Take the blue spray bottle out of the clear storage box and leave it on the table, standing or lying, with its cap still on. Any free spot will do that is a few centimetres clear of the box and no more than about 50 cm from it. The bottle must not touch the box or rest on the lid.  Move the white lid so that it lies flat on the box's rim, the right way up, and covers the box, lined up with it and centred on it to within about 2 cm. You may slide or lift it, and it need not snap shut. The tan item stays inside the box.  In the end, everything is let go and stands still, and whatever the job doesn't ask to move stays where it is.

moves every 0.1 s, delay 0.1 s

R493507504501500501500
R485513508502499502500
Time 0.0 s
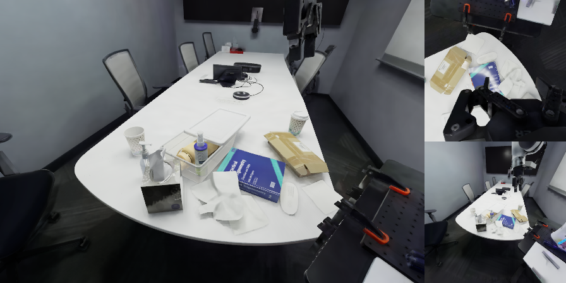C535 R555517353518596481435497424087e634421296

R470527517505499505500
R458539524506498506500
R449548529507497507500
R445553532508497507500
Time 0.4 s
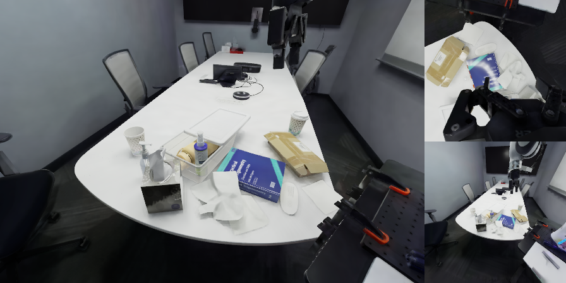C535 R547524357513598485436497423087e630422299

R442554535509497507500
R440552536509497508500
R438551537509497508500
R438551537509498508500
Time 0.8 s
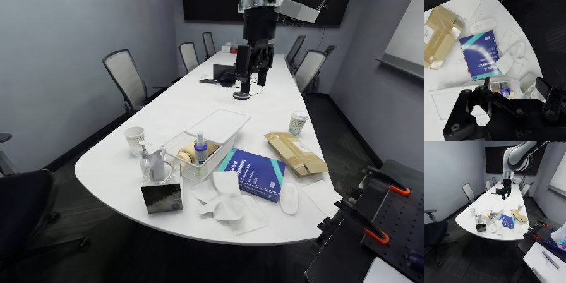C535 R531540366504600494439497421087e619426309

R437551537509498508500
R437551537510498508500
R438550537509498507500
R440549536509499507500
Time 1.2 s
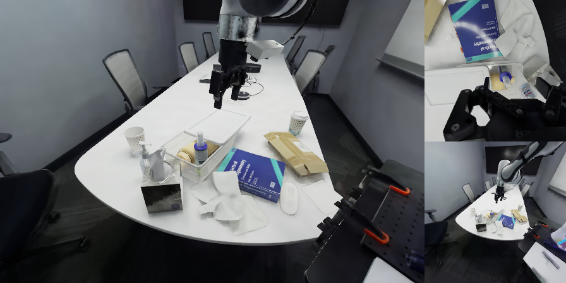C535 R515555376494600502442498419087e607433319

R447542532508499506500
R455536529507499505500
R469522522505500503500
R481511516504501501500
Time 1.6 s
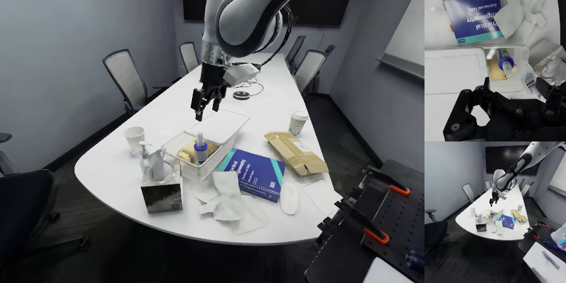C535 R501568383487599508443499418087e597442326

R489502511503501500500
R493498508
R496498506
R497499505
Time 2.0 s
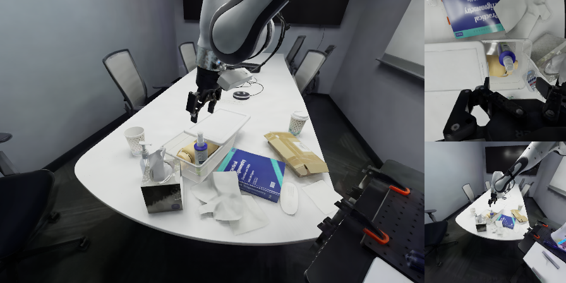C535 R498570385486599509443500418087e594446328

R498500504
R499501502
hold
hold
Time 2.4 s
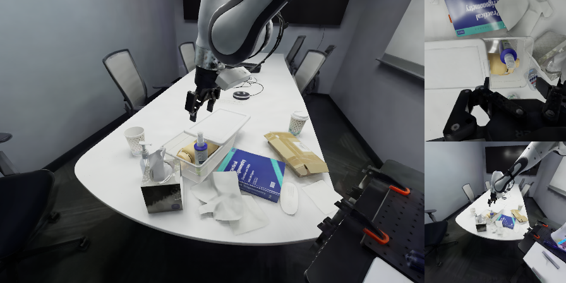C535 R497569386487598511443501418087e593446328

hold
hold
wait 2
R500512497499500499494
R499524495499500499494
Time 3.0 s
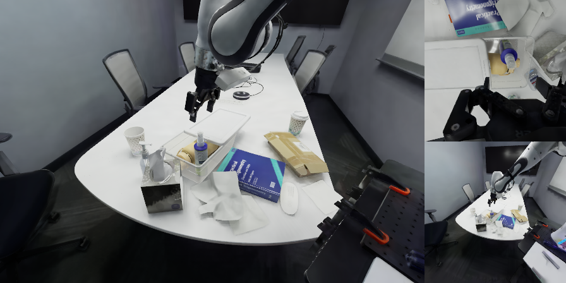C535 R497570386487598511443502418087e593447328

R498542493498500498487
R496555493498500498492
R494558496499500499488
R493557500500500500495
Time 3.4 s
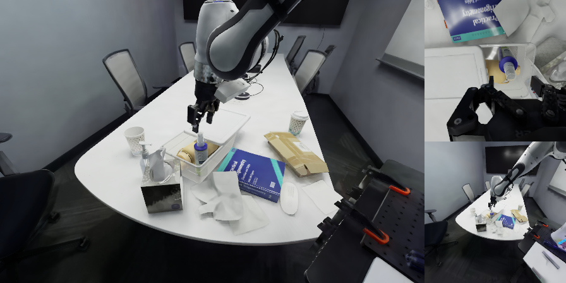C535 R498580383490599509443502418073e590451330

R493543502501500501494
R493529504
R494514504
R494504504
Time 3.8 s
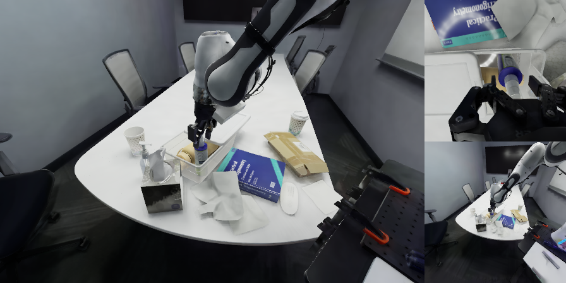C535 R498594383491599508443502418066e585458332

R495499503
R496498502
R497499501
hold
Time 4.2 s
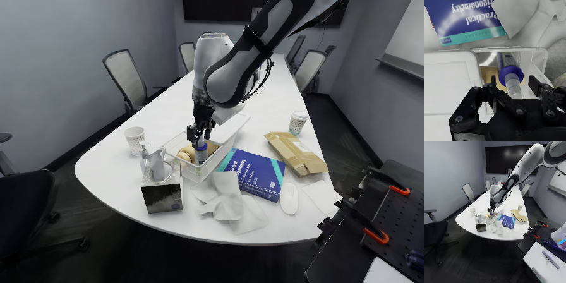C535 R497595383491599509443502418066e584460333

hold
hold
hold
hold
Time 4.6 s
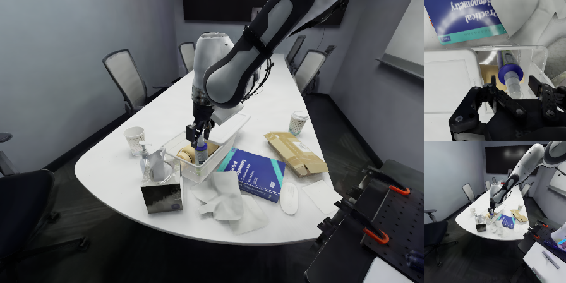C535 R496594384490599509443502418066e584460333

hold
hold
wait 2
R502500499500500500460
R502500499500500500460
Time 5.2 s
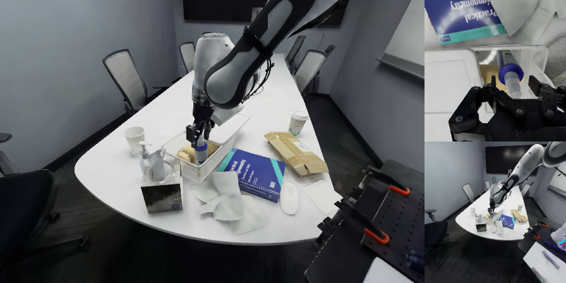C535 R496595384490599509443502418065e584460333

R501500499500500500460
R501499500500500500460
R501499500500500500460
R501499500500500500465
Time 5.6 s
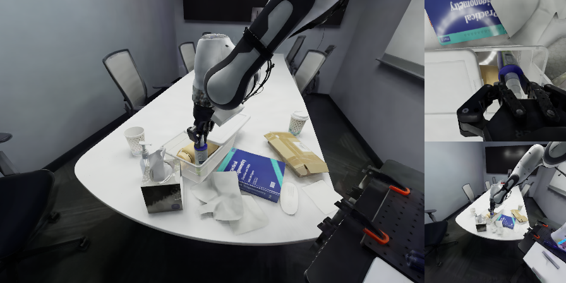C535 R496595384490599509443502418031e584460333

R501499500500500500472
R501499500500500500472
R501499500500500500472
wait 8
R500486500
R500474500
R499449501
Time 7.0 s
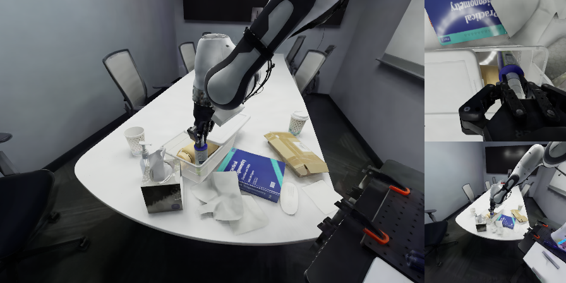C535 R497594384489599510443502418028e584459332

R498427501
R499410499
R498401497
R510405502
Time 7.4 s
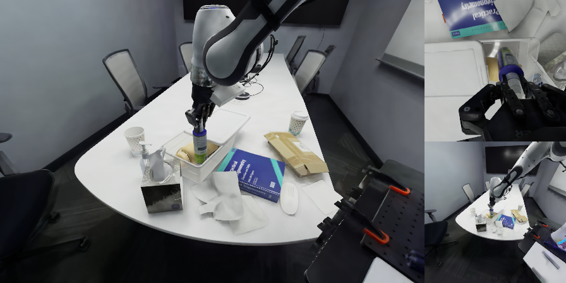C535 R495577386490599512443504418028e589451329

R521412508497500500490
R542440522496500500490
R557464534496498501490
R568485541495498501490
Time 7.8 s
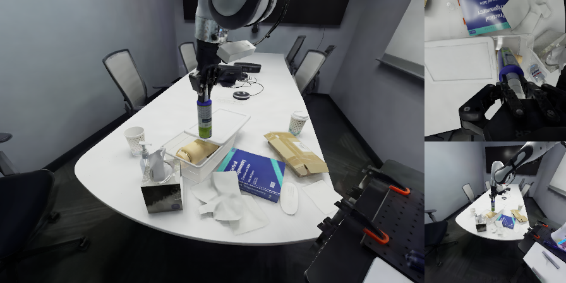C535 R502553392490599513441505419028e599440325

R572496544496497501490
R570498544496497501490
R565496544497497502490
R562493544498497503490
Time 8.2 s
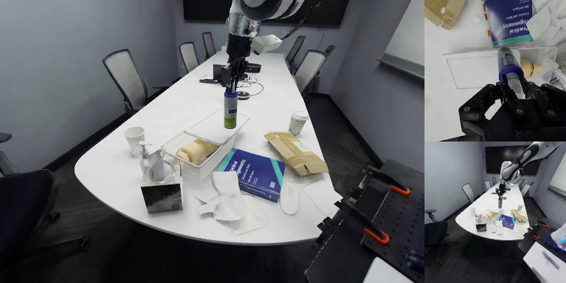C535 R526552407493599511441505419028e608436327

R560492545498497504490
R559498546499497504490
R558504547499497504490
R548526541499497504490
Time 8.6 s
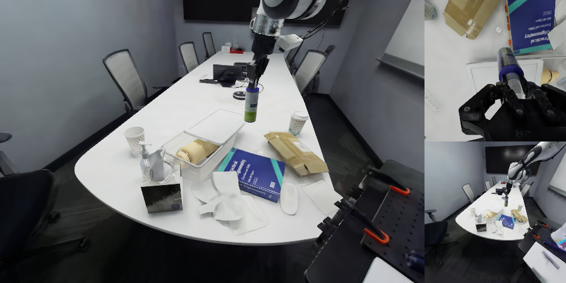C535 R548552422493599510441504419027e615435330

R537546535499497504490
R517568524499497504490
R501584516499497504490
R490587510500497504490
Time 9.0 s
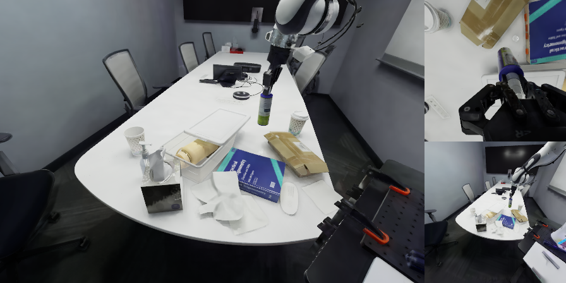C535 R564565431493599509441504419027e617439337

R486585508500498504490
R485568509500498504490
R485551510500498504490
R484531513500498504490
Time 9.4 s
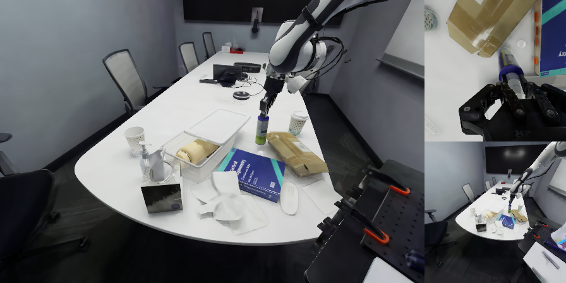C535 R564589429493599509442503419027e612449346

R484518514500498504490
R485508513500499504490
R485503512500499504490
R486501511500499504490
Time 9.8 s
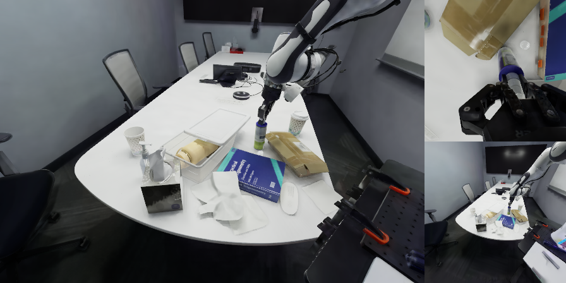C535 R564595430493599509442503419027e610454350

R487502509500499504490
R487502509500499504490
R487502509500498504490
R489502508500498503490
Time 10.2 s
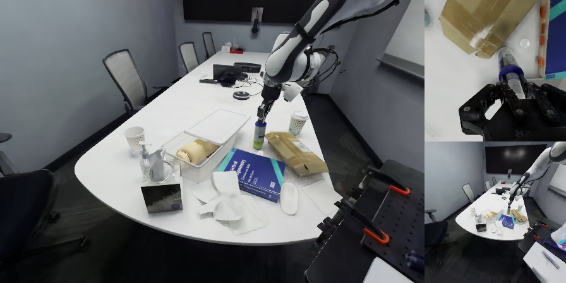C535 R563595431492599509442503419027e610454350

R493502506
R497502504
hold
hold
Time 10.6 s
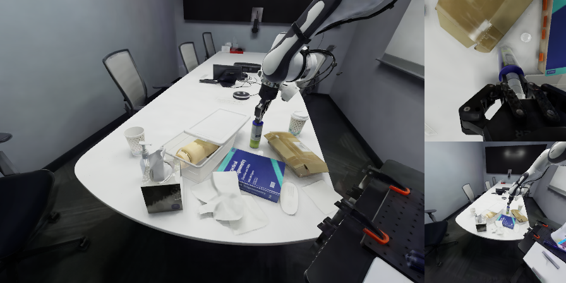C535 R560596433489599510443502418027e610456351

R501501498
R501501497
R501501497
R501501497
R501501497
R501501497
R501501497
R501501497
R501501498
R501501498
R501501498
R501501498
R501501498499500500537
R501501498499500500537
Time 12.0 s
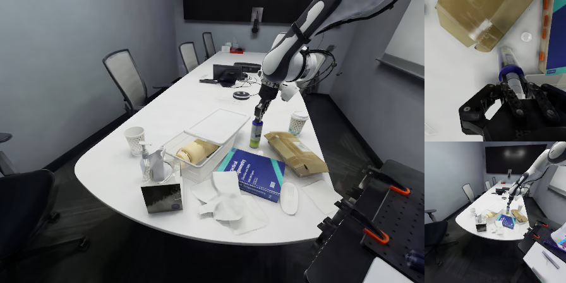C535 R560596433489599510443502418027e610456351

R501501498499500500537
R500500500500500500529
R500498501501501500520
R500497502501501500511
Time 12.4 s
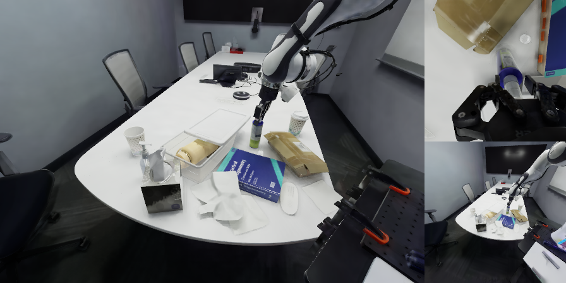C535 R561597432490599508443501418057e610456351

R500497502
R500497502
R500497502
R500497502
R500497502
R500497502
R500498501
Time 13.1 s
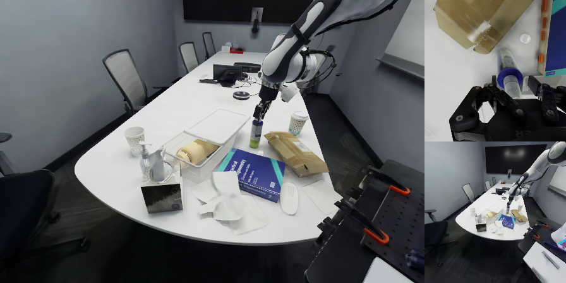C535 R561596432490599509443501418064e610456351

hold
R492495506500500500515
R484491511500500500515
R468484520500500500519
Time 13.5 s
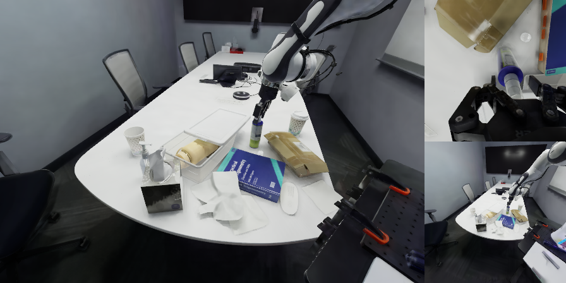C535 R560595433489599509442502418071e610456351

R455480527499499499510
R442486518499499499508
R435495508
R434509490
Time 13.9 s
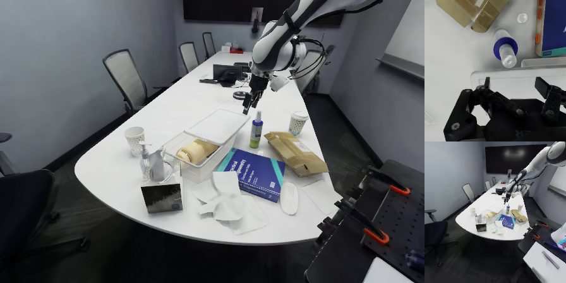C535 R547587438488599510442501418086e606457350

R437519477
R440524471499500497500
R442524470499500497500
R445526477500498498500
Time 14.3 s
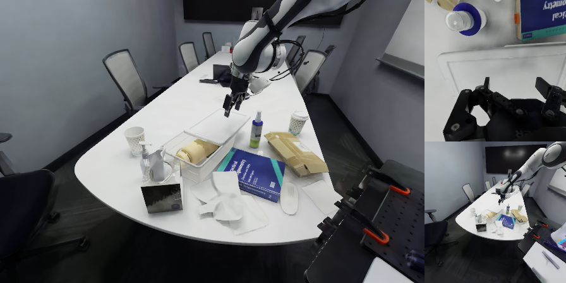C535 R526588429487599509442500418087e597462347

R447528483501496499500
R458528493502495499500
R466528500502495500500
R480523506502497500500
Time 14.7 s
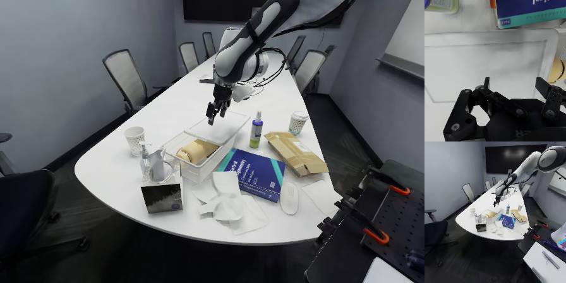C535 R510593421486599509445500416087e590467345

R490517509
R496513510
R499510509
R499509508
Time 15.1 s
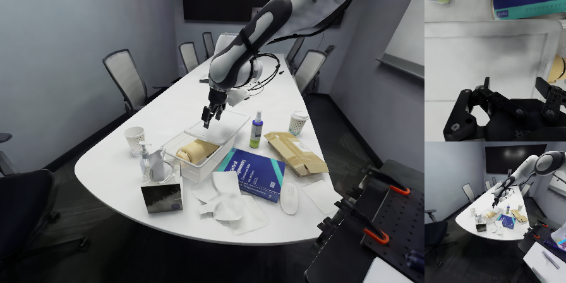C535 R506596421485598509446500416087e587471345

R500509507
R500509506
R500507504
R499504501
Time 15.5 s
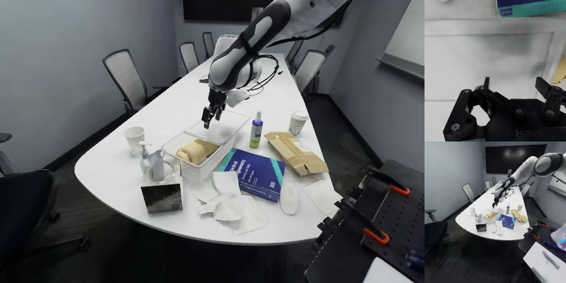C535 R507598423486598511447501415087e587473346

hold
R499498499
R499497498
R500498498
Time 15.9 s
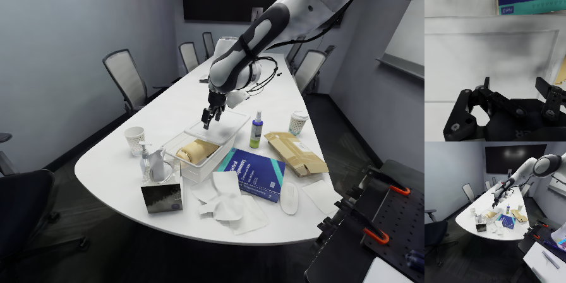C535 R506599423486598510447501415087e587474347

R502498498
R502499499
R502499499
R502499499
R502499499
R502499499
R502499499
R502499498
R502499498
R502499498
R502499498
R502499498
R501507497
R500514497
R499520497
